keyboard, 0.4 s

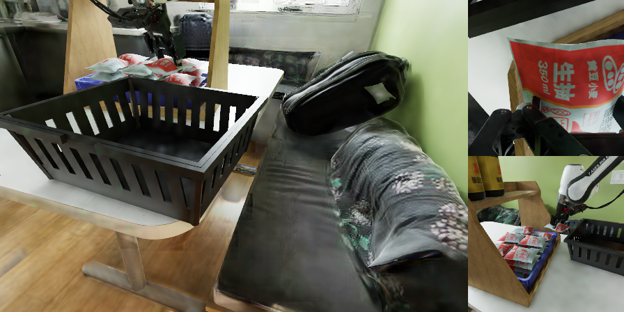R -185 153 769, 17 96 22, -80 1 60, 71. Camera 323, 2 51 86, 100 -4 0

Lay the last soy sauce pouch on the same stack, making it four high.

> a10 f18 w60 q15 x38
